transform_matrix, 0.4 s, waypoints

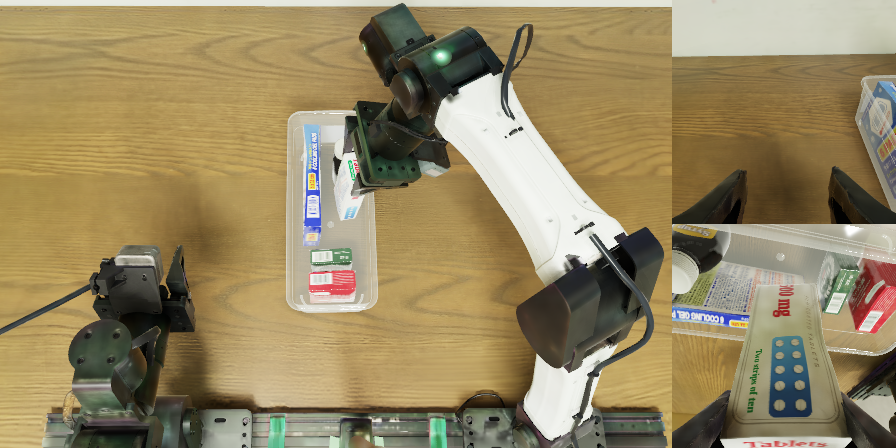R 327 5 218, -9 41 -91, -98 -19 1, 49. L 217 250 212, 95 0 -33, 0 -100 0, 40. Camera 30 35 893, 32 -1 -95, 0 -100 1
right matrix: 0.165 -0.982 -0.088 0.327 -0.892 -0.187 0.412 0.005 -0.421 0.011 -0.907 0.218; gripper: 0.049
left matrix: 0.326 0.000 0.945 0.217 -0.003 -1.000 0.001 0.250 0.945 -0.004 -0.326 0.212; gripper: 0.040

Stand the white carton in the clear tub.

right matrix: 0.169 -0.983 -0.072 0.317 -0.892 -0.184 0.414 0.009 -0.420 -0.005 -0.907 0.172; gripper: 0.047
left matrix: 0.327 0.002 0.945 0.217 -0.001 -1.000 0.002 0.250 0.945 -0.001 -0.327 0.212
